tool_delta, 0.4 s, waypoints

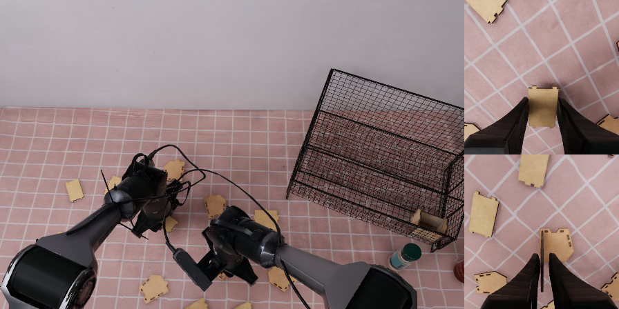R -3 887 204, 0 100 -3, -69 2 72, 12. L -154 901 314, 0 100 1, 58 -1 81, 32. Camera 939, 0 88 47, 100 -1 0

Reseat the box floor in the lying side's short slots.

R499492423469482485508 L425502439478454498489
